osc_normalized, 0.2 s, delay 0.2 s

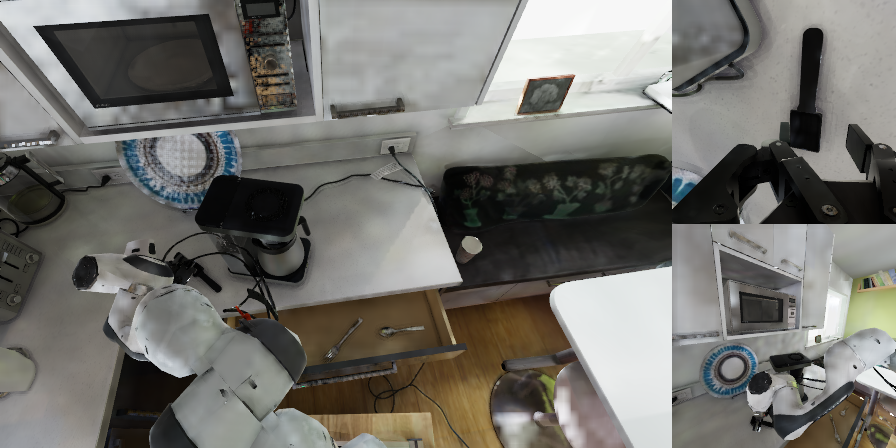R 507 467 108, 39 -13 -91, -71 59 -39, 50. Camera 110 -3 1000, 55 0 -84, 0 -100 0

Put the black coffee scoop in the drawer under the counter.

[0.078, 0.028, -0.073, -0.105, 0.124, 0.000, -0.32]
